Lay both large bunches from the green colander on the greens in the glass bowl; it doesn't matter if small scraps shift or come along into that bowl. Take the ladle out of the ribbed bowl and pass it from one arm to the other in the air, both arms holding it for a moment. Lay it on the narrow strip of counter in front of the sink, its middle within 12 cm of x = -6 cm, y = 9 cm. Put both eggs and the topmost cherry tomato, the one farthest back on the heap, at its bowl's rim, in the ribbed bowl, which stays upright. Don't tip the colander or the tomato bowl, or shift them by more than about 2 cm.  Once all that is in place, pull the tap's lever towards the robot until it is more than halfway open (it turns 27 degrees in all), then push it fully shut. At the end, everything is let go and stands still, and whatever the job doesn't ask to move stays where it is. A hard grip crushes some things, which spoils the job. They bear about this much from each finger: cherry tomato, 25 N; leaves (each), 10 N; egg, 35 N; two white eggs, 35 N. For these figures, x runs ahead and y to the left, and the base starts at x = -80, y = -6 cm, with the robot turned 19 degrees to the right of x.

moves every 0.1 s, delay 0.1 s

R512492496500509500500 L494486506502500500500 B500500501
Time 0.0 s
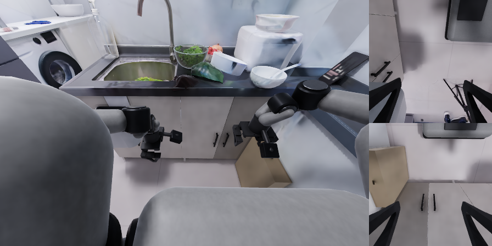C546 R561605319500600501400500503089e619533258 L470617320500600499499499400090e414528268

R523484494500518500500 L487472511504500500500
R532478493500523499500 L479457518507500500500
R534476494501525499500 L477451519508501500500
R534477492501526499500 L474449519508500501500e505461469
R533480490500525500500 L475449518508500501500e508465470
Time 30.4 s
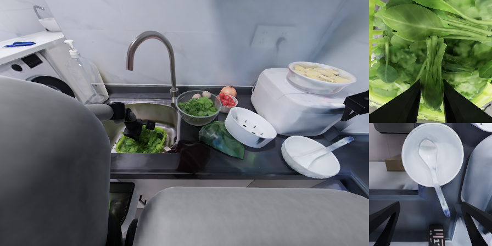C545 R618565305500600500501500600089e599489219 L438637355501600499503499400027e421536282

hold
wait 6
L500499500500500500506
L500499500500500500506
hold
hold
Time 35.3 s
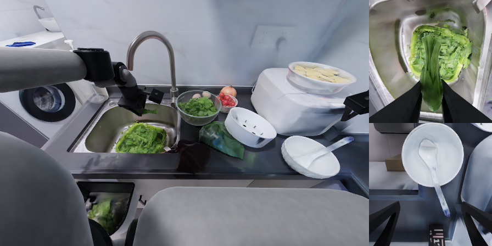C545 R618565305500600500501500600089e599489219 L460583348504599514485514402024e420509264

L566479518500507499500
L566484522499508499500
L562491530499507499500
L559495535500507500500
L559498537501507500500
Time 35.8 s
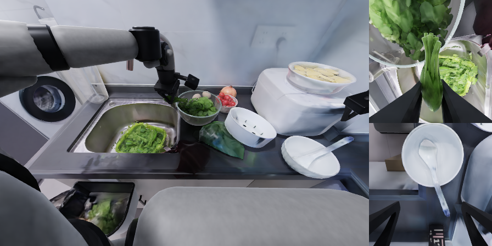C545 R618565305500600500501500600089e599489219 L491576358506599510474512404024e430512284

L559501535500507499500
L547512527499507499500
L536522521500507500500
L520528512500505500500
L509527508
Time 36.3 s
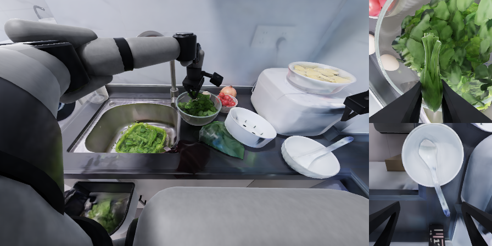C545 R618565305500600500501500600089e599489219 L513582371508599508464510407024e447521301

L502516505
L500504505
L501497504
L501496504
L501496504
L501496504
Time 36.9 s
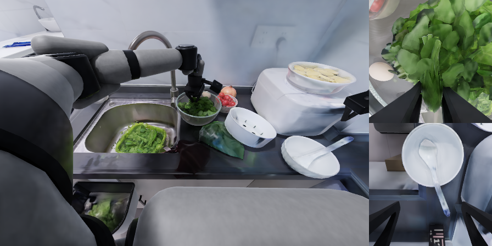C545 R618565305500600500501500600089e599489219 L514589372508599506464508407024e449525303

L500497503
L500497502
L500498502
L500498501
hold
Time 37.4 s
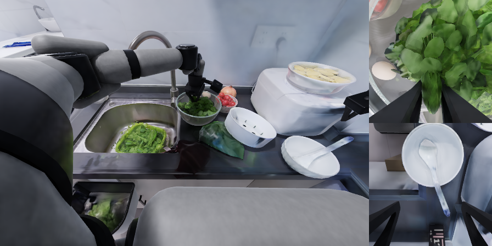C545 R618565305500600500501500600089e599489219 L514588373508599507463510407024e449525303

hold
hold
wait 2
L499499500499500500529
L500499500499501500529
L500499500499501500516
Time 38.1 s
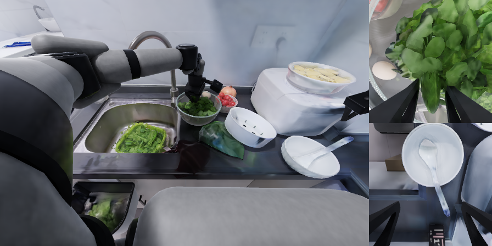C545 R618565305500600500501500600089e599489219 L514588373508599507463510408043e449524303

hold
hold
hold
hold
L499485499501504501500
L499471497501508502500
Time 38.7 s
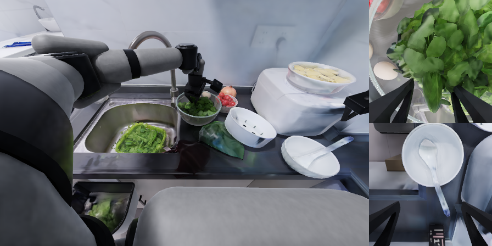C545 R618565305500600500501500600089e599489219 L515588373508599507462510408052e448524303

L485460491503514503500
L472460482503519504500
L453482474502519505500
L444499470502517504500
L440510466501515504500e462485455
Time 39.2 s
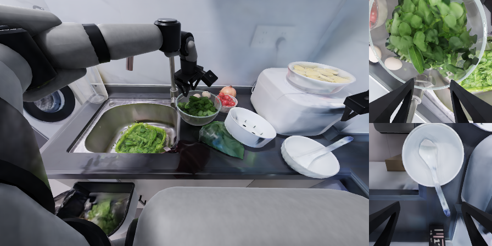C545 R618565305500600500501500600089e599489219 L503573365505599511434511425052e438515293

L440511467501515504500e468486454
L443514472503517504500
L445519476504519504500
L452538481502519505505
L458550488501519505505
